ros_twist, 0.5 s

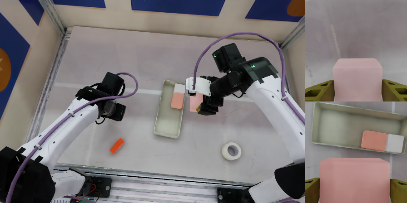R 322 -96 181, 4 37 -93, 100 0 5, 72. L 283 231 87, 23 5 -97, -19 -98 -10, 51. Camera 40 59 802, 38 2 -92, 8 -100 1

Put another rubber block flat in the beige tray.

right_twist: {linear: {x: 0.072, y: 0.084, z: -0.004}, angular: {x: -0.04, y: -0.05, z: -0.06}}
right_gripper: {position: 0.059}
left_twist: {linear: {x: 0.002, y: -0.051, z: 0.008}, angular: {x: 0.07, y: -0.02, z: -0.70}}
left_gripper: {position: 0.039}
